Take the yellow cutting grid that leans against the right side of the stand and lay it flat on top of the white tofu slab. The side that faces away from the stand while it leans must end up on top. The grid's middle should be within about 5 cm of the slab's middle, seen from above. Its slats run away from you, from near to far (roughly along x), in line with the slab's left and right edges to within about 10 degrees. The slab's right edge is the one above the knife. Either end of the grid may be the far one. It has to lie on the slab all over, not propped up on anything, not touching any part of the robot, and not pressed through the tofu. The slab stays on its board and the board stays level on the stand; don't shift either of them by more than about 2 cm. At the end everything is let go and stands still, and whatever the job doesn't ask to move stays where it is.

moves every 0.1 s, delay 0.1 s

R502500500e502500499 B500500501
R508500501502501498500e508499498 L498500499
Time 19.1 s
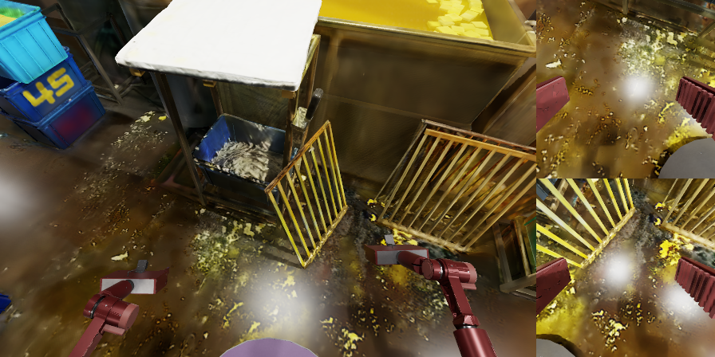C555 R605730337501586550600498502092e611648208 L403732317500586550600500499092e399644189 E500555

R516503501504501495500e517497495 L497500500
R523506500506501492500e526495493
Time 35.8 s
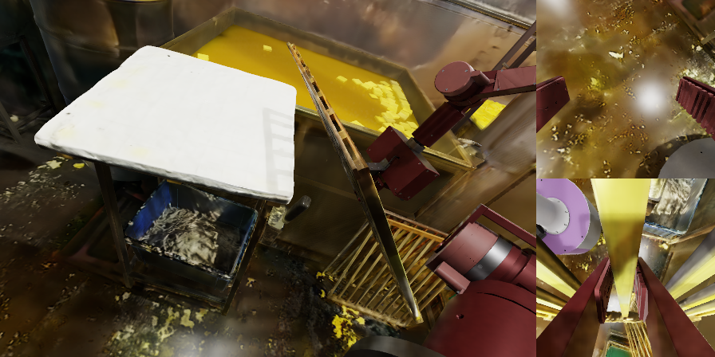C545 R590609353476597490493508599017e633476295 L377738233469587539579500561092e452650130 E459551

R462453501507493491490
R461457501507492491490
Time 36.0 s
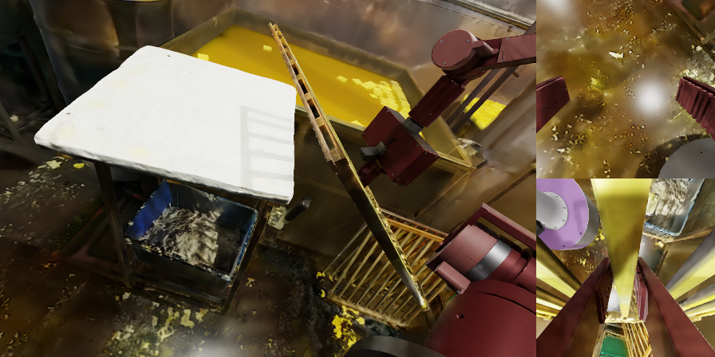C545 R584601353481598493490506599017e627472291 L377738233469587539579500561092e452650130 E459551

R460459501507492491490
R457461503508490491490
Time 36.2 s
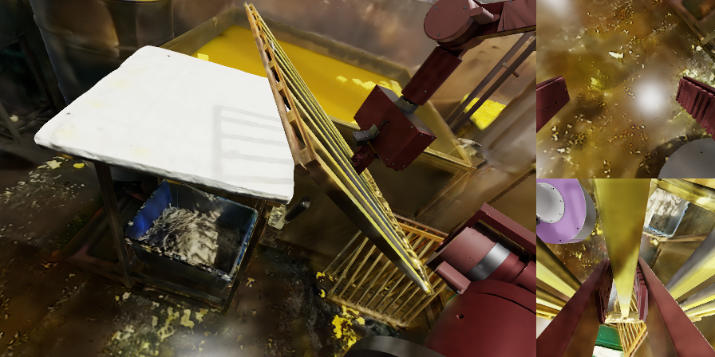C545 R576592353488599497485502599017e618468285 L377738233469587539579500561092e452650130 E459551

R456464504509490490490
R456469506509488490490e455494483
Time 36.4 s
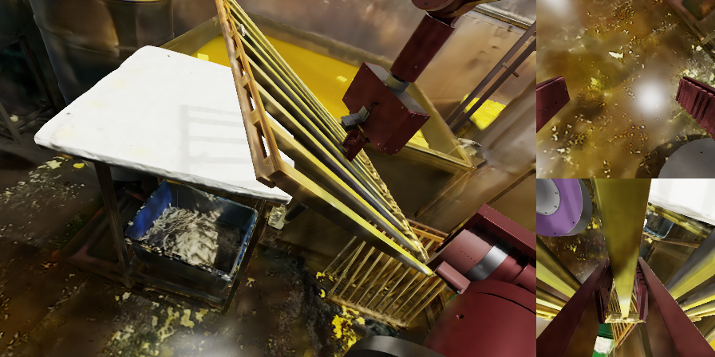C545 R564581354497600503476496597017e607466279 L377738233469587539579500561092e452650130 E459551

R454471509509487491490
R454475514509486491490
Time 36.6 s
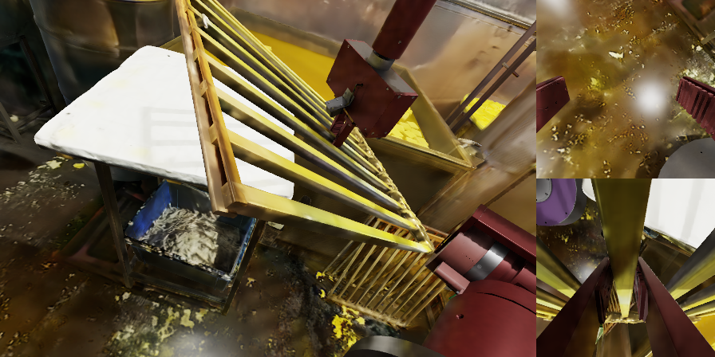C545 R557576355502600508470493595017e600465276 L377738233469587539579500561092e452650130 E459551

R454479516509485491490
R456485521508484492490
